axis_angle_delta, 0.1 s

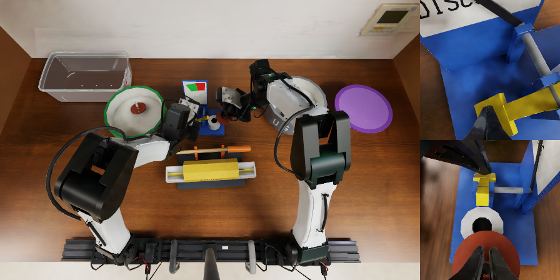R 438 -45 88, 2 69 -73, 100 0 2, 7. L 430 74 40, 67 -23 -71, -33 -94 0, 0. Camera 43 1 785, 39 1 -92, 1 -100 0

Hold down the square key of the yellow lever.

right position: -0.5 0.4 -0.2; rotation: 0.81 0.55 0.21 2.5; gripper: 0.0
left rotation: -0.18 -0.96 -0.20 0.1
